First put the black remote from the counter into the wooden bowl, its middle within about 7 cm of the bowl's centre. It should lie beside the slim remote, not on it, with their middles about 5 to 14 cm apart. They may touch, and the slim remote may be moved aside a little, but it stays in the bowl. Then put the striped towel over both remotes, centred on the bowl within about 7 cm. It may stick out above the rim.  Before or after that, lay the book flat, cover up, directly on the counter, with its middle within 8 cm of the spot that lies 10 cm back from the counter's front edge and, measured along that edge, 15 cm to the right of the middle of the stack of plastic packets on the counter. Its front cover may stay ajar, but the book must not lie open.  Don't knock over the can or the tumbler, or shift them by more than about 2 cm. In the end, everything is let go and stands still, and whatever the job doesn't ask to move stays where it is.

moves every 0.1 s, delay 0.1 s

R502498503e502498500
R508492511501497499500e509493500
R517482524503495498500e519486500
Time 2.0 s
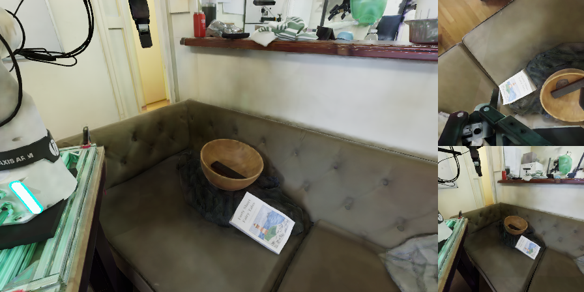C529 R463512378508599492469510595088e351436329

R528469540505491496500e532477501
R539459557506488496500e547468505
R549452572508485496500e562462510
R558449585509483496500e576458517
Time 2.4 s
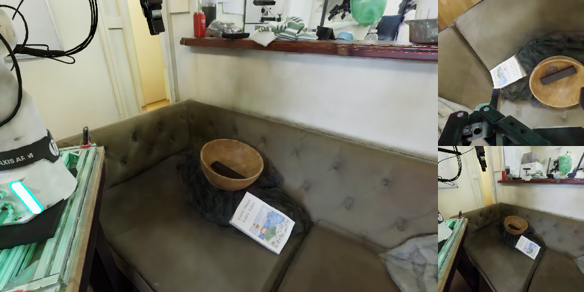C529 R469504390515599498462508592088e358432329

R565448597510482496500e587458525
R570450608510482495500e595462534
R554466580506487497500e574473530
R555470586506486497500e576480538
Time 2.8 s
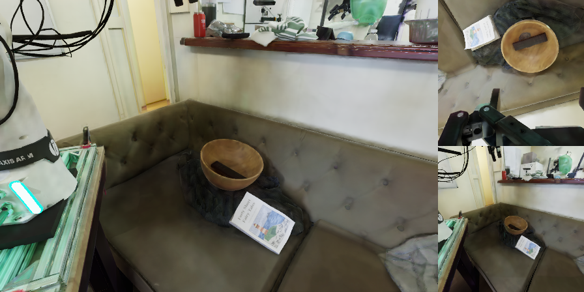C529 R484489417521597512448501585088e377422333

R558470597507485494500e579486545
R561468617509483492500e584493555
R547477589506487494500e565497546
R547484595505487494500e565504554
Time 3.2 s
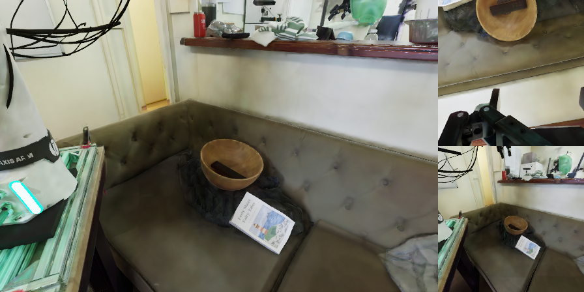C529 R497480445524594524437496577088e396417344

R546487603506487492500e564512560
R544488617508485490500e564520568
R538494623508485490500e561528574
R531501620507486490500e554534575
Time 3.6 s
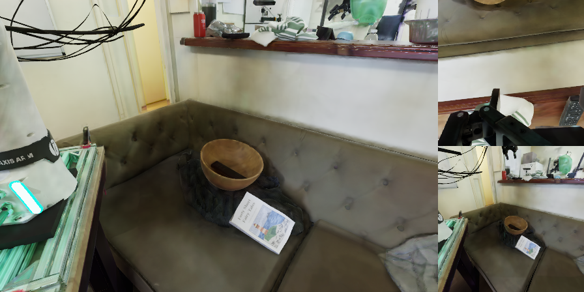C529 R506477475526590534427495568088e413420360

R526505610506487489500e544538572
R520505597505489489500e535539565
R516504581505490490500e526537555
R513501563504492491500e519531543
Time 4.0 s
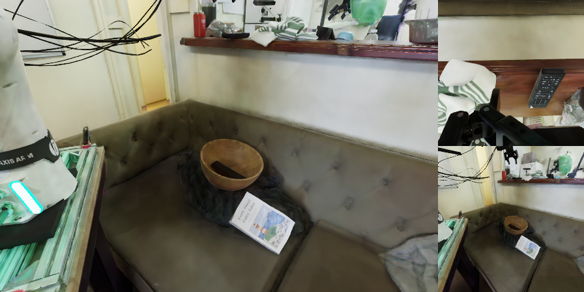C529 R509481507528585544419496559088e425428378

R512497542503494493500e513523530
R512494524501497494500e508515518
R511491512500498495500
R510491505500499496500
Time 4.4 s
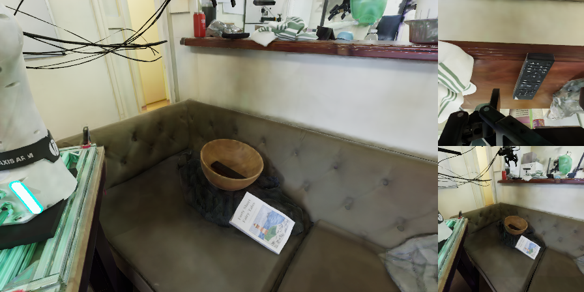C529 R510483520529583548416497555088e428434387

R508492502500499497500
R507494501500499497500
R507495501499499497500
R506496501
